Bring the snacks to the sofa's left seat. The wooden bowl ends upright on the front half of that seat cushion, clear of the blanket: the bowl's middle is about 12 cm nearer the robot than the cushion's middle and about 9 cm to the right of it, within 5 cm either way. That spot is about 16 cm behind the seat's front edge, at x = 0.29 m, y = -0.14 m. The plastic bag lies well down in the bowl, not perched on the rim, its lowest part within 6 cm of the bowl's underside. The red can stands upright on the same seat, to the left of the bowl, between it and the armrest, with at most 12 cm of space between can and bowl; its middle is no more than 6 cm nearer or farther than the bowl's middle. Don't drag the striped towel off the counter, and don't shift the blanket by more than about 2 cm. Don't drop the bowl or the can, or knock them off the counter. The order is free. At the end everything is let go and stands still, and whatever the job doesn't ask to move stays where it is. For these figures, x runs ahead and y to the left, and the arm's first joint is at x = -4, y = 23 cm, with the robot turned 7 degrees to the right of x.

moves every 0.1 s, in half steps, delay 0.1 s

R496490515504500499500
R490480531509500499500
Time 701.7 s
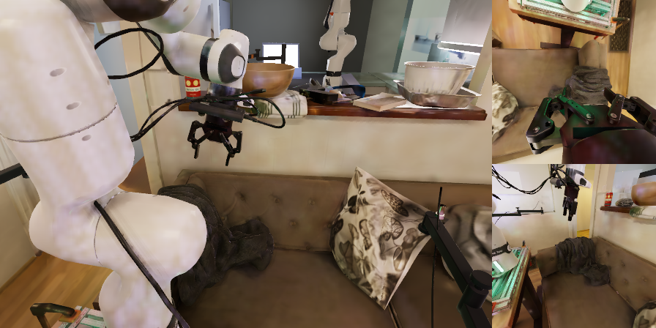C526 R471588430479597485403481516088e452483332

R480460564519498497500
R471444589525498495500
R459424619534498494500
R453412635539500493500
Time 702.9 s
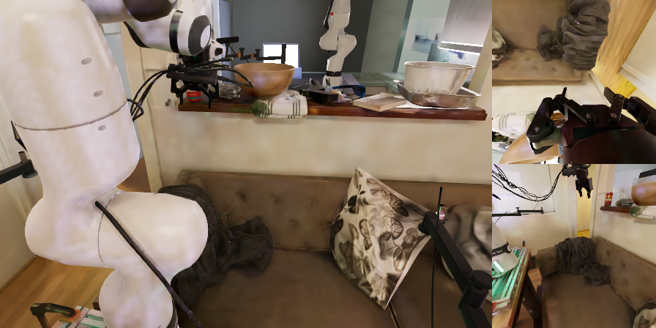C526 R455559483489592537401488501088e450483340

R450442680544500494500
R453446684543500493500
R454450685543500493500
R453454688543500493500
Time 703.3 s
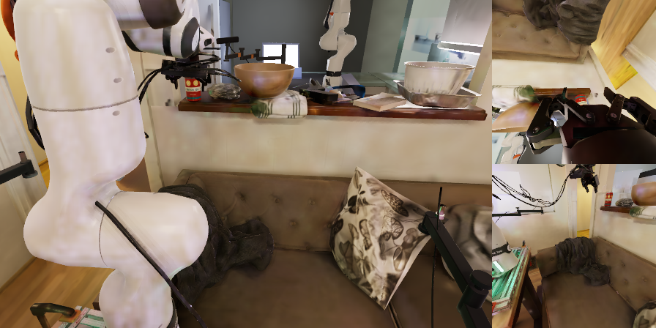C526 R447550507491581558400491498088e450486353

R454458690543498493500
R456460689543498493500
R459466672539498493500
R465470656536500493500
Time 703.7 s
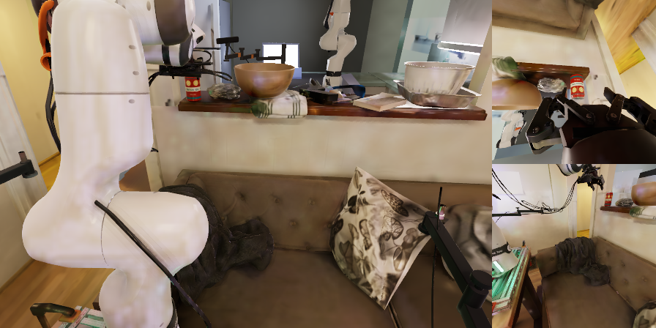C526 R440544531493567574400496494088e449492369

R474474626528500495500
R482476599524502496500
R491480566515502497500
R499482542511502498500
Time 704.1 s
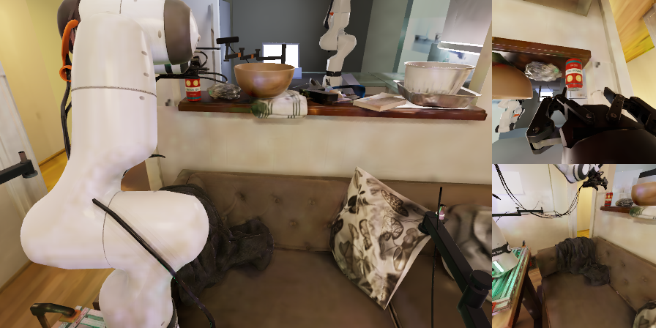C526 R436542548494557582400499493088e448500381

R501484523506502498500
R503484515
R502488511
R503490508
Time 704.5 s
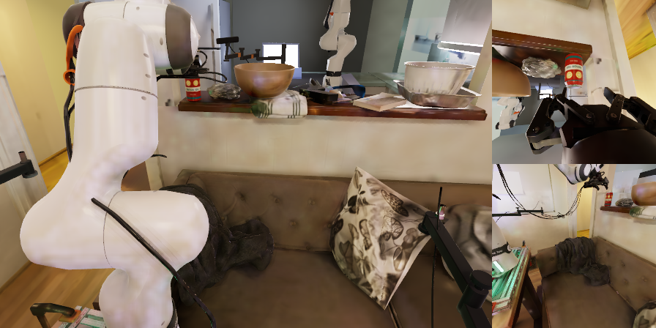C526 R435541551494555583400499493088e447502384

R503496508
R502498506
hold
hold
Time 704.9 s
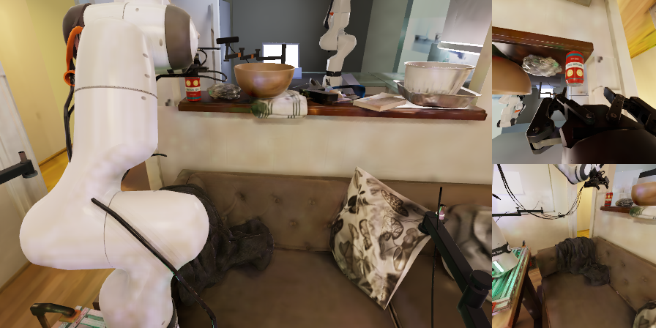C526 R436540552495555584400500494088e447503385

hold
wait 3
R508508509494502499500
R515516519490502499500
R526532538480504499500
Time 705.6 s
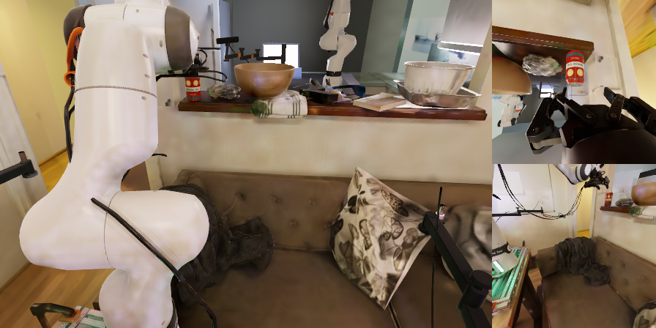C526 R436540552495555584400500494088e447504386

R531544554470504498500
R527550566476504500500
R521550575486502500500
R513554576494502502500
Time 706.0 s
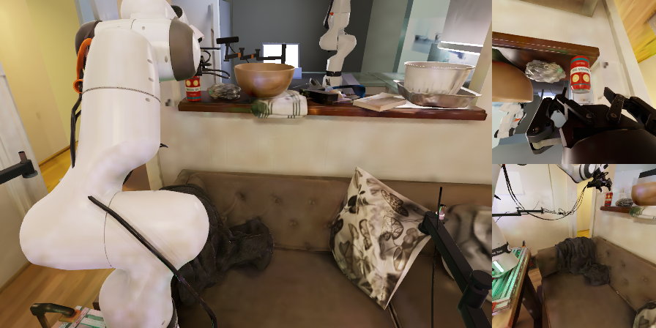C526 R440546558498564577400501496088e447510392

R507558575
R505550564
R505538554
R506520537
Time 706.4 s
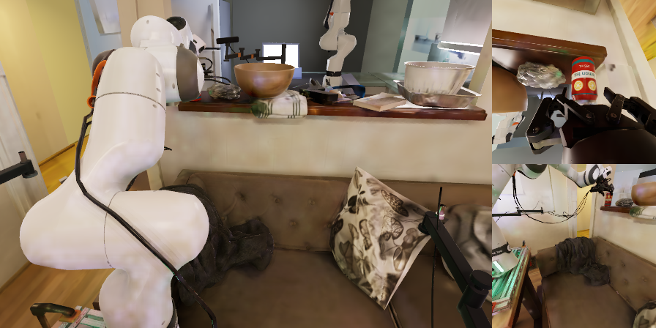C526 R440554567498565576400501497088e447522401

R506508523
R508500512497500502460
R508498504495500503460
R507498500495500503460
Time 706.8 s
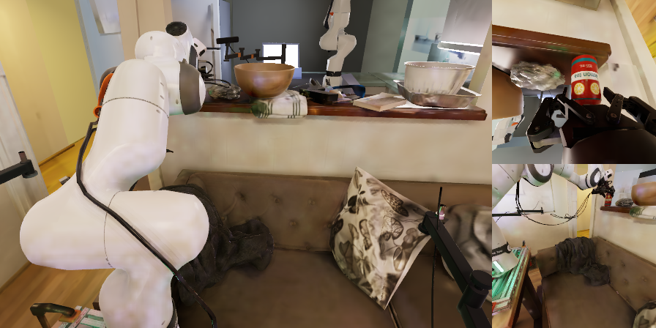C526 R440556571498564577400501497081e446530405

R508500497495500503460
R508502497497500502460
R506502498497500502460
R503490491497498502460
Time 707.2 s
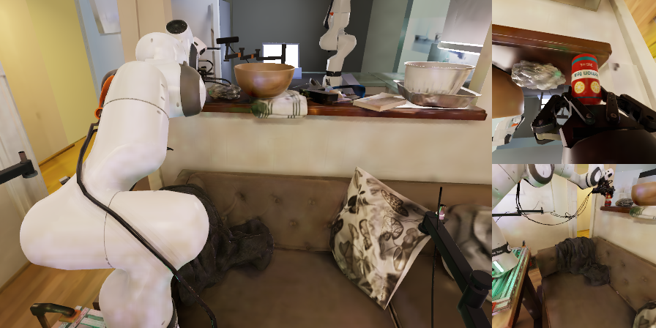C526 R441556571499565576400501497066e446531406

R500480483498498501460
R497460473
R492442462
R490434456
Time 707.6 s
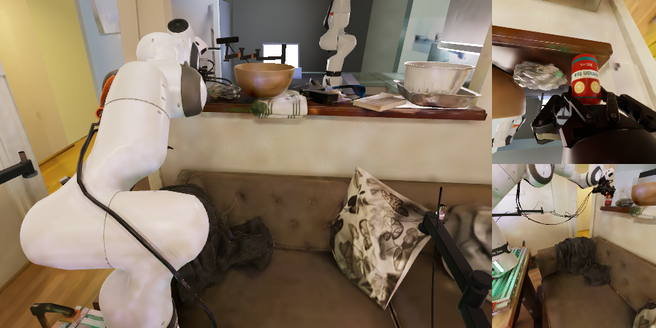C526 R441555571499566575400500498066e447530405

R489434452
R488450457
R490466463
R490480471
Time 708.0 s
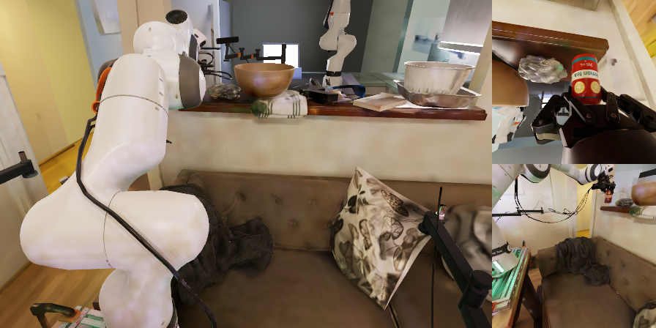C526 R441548568498565576400500498066e447526403

R490484475
R490484478
R490482478
R491482480
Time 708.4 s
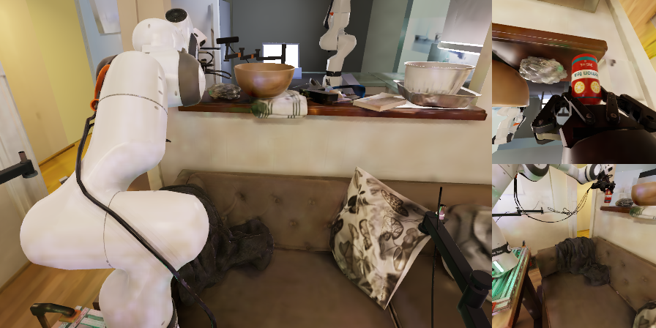C526 R441548567498566575400500498066e447524402

R493492483
R497506488
R498522494
R500528500
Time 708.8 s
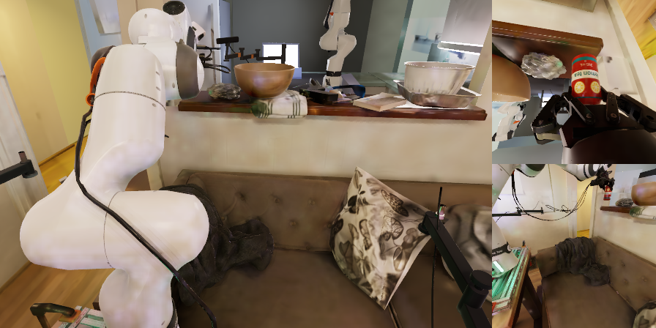C526 R440543565498565576400500497066e447520399

R501522504
R502510506
R502498506
R500492507
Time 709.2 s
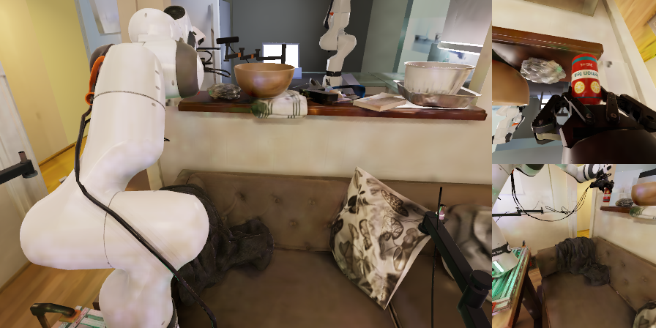C526 R440547564498566575400500496066e447519399

R502492506
R501492497501492502490
R499492488501484502490
R499490469501470502490
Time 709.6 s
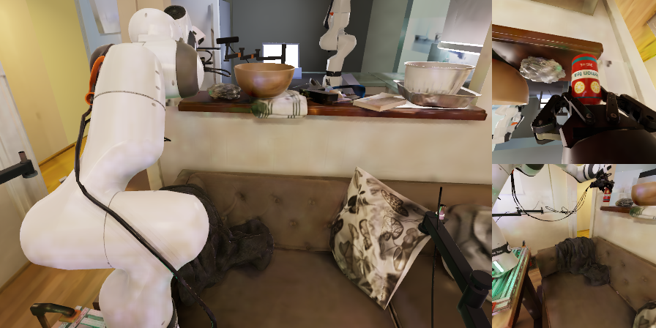C526 R440546564496566575400500494066e447518399

R500490450500458500490
R501490427497444499490
R499490409497436499490
R497496399496430498490
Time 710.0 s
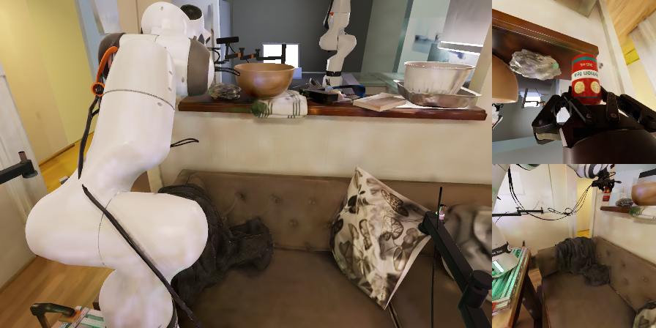C526 R440545560479564574404500473066e454515396

R493502394495426496490
R493510394495424496490
R496516397496422498490
R507536382497428499490
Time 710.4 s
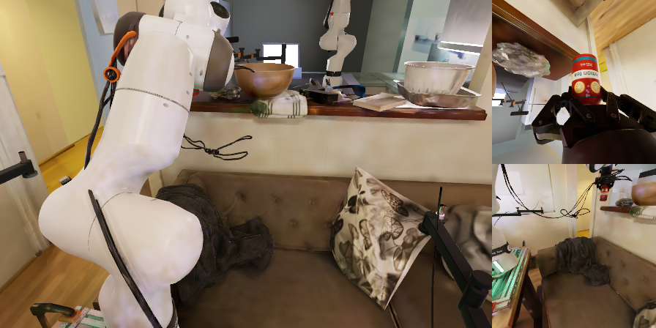C526 R440545548455565561420501440066e465509389

R519552367498432501490
R534582357498442501490
R545604352497450499490
R552620352496456501490
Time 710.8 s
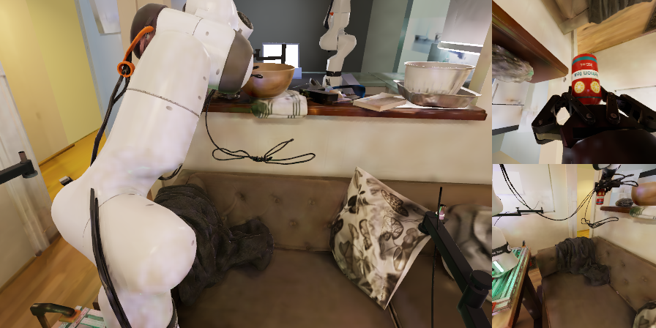C526 R444554532437565543445501417066e473508384

R553626353494458499490
R553626356496458501490
R550622360496458501490
R550618363497460502490
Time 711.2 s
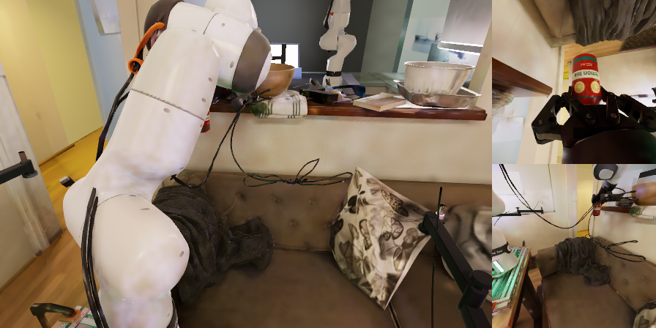C526 R453575513430566527464501407066e481506379

R549616366497460502490
R554620369498458501490
R557626370498458501490
R557628373497456502490
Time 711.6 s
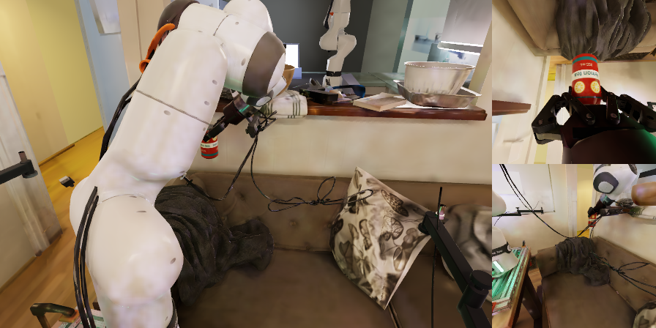C526 R461594494426566514483501401066e487507375

R557626373495456503490
R554624372495456503490
R553622371495456503490
R550620367496464505490
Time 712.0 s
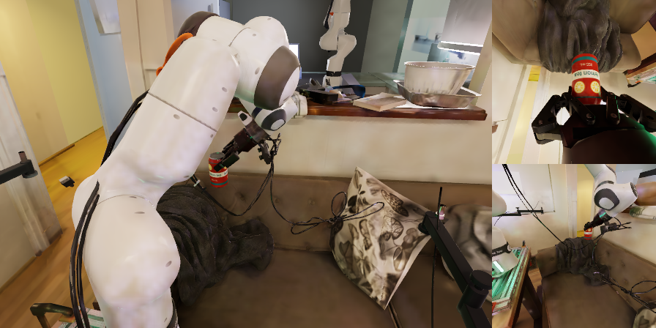C526 R470615475426567498504501400066e493512375

R548618367496472505490
R546616361496480505490
R545616359497486502490
R543616360498490501490
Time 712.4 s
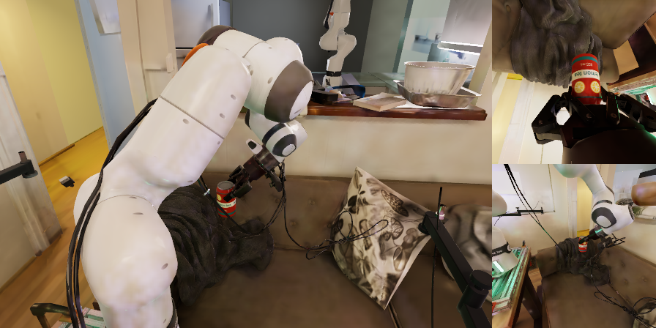C526 R478635456426566488517501401066e499517375

R540616359497490499490
R535616358497492499490
R532616358498492501490
R531618356498492501490
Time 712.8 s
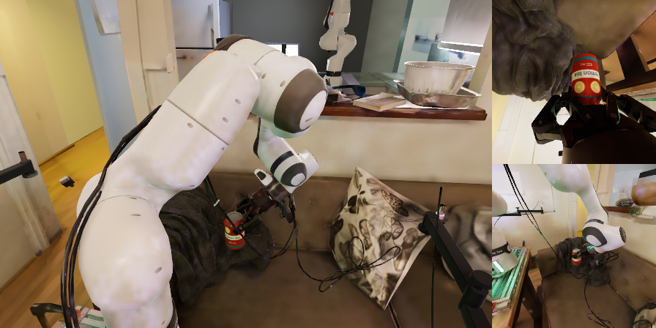C526 R485653436426566485520501402066e505520371

R531618356497492502490e563554460
R528628370497492502490e570576460
R523638383498492504490
R512652422499494506490
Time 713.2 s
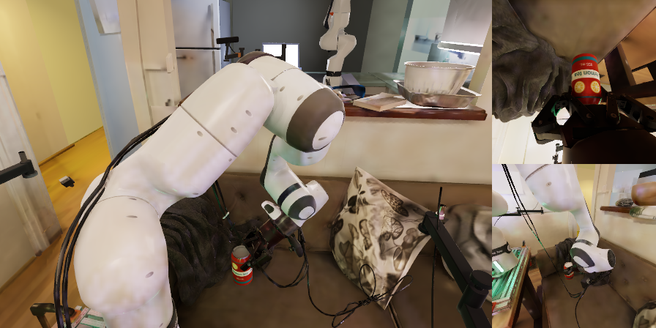C526 R491672415428567483523500403066e512528367

R502662453499496506490
R496648483498496504490e550644495
R496632501498496504490e542640494
R496600508
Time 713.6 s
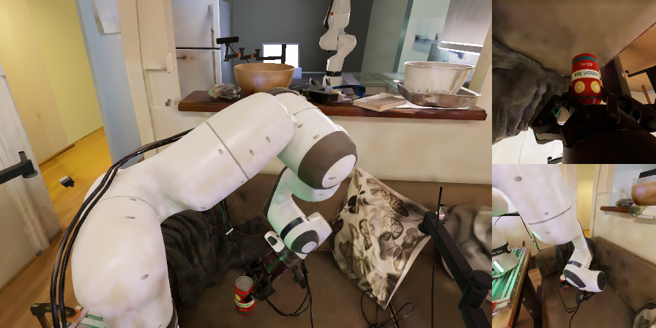C526 R492694406428567482525501403066e520543366

R498572511
R501550512
R499540510e518562476
R499524506e517546474
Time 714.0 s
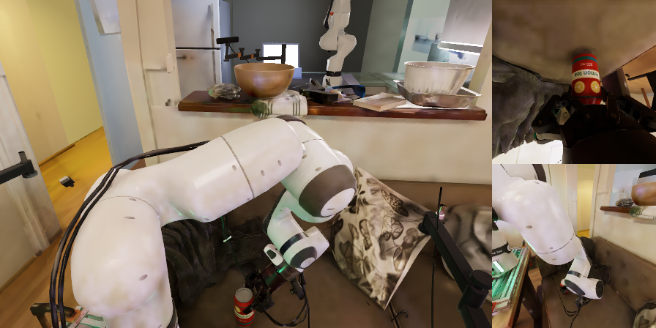C526 R492706406427566482525502403066e523555366

R495514503
R494508502
R494506502495502503490
R492506503494500502490
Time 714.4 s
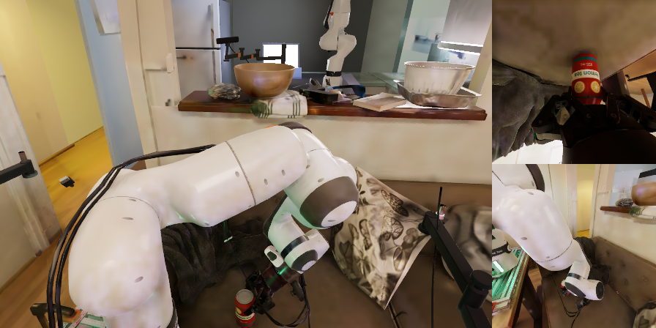C526 R493707407427567483525502403066e524558363

R492506503494500502490
R494506502
R494506502
R493506500
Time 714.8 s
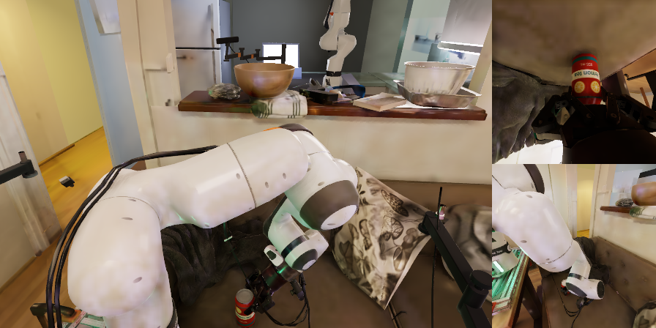C526 R493707407428566481526500403066e524559363

R494506499
R493506497
R493504497500500500522
R493502497500500500522
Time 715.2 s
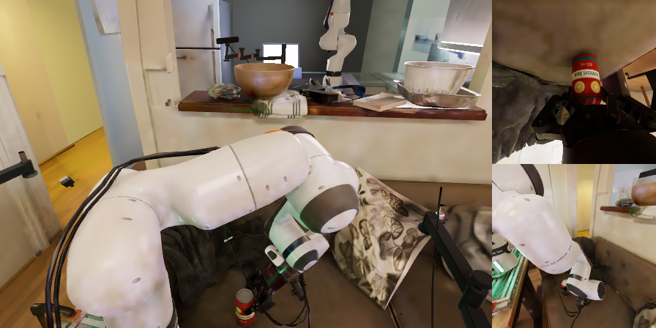C526 R493707407427565481525500403066e524560362

R493500497500500500522
R494496499500500500516e508504483
R513480501500500500507e509492477
R528462503
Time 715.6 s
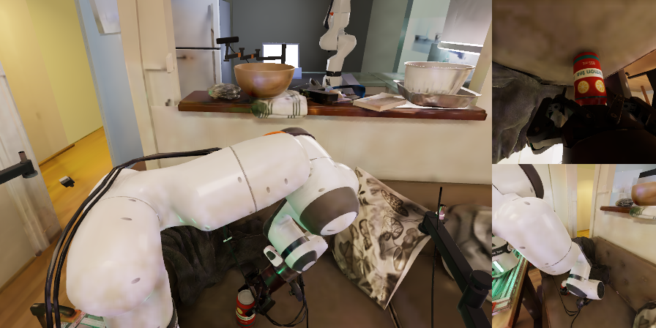C526 R492708408427565481525500403088e525561362

R553434508
R572410510
R579374531501500494500
R578348548503502491500e492390477
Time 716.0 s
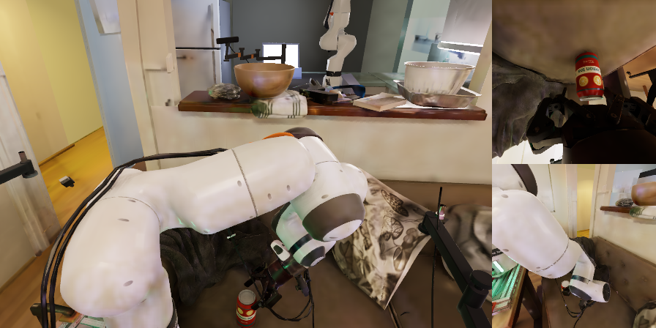C526 R498702411425564483523501403088e526559358

R556332573506506484500e482372481
R535328587508508483500
R515330591508510480500
R503334590509512482500
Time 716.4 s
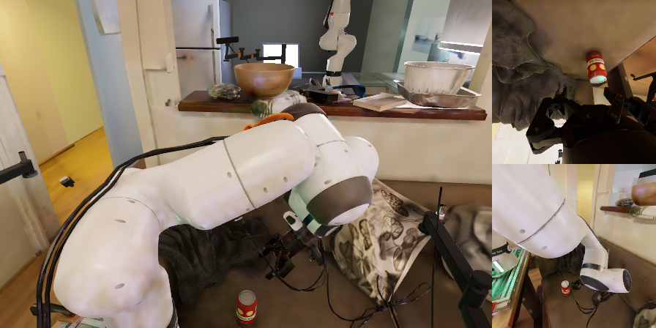C526 R510680426429570491518505402088e525547355

R500340589510514479495
R503344590512516478495
R504348589512516478494
R504350589512518478500
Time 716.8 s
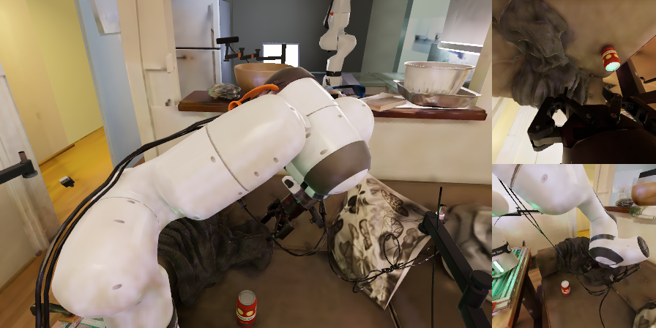C526 R512657444435576500512511401082e521533355

R503352590512518478500
R502354593510518476500
R500354594512518475500
R500354597512518475500
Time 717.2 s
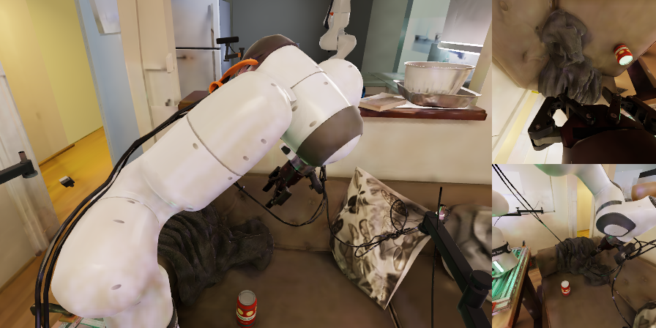C526 R513632462443581513503518402081e513521355

R499352599514520474500
R497352603514520474495e410414524
R494352605516522470494e404416526
R493350608518524469495
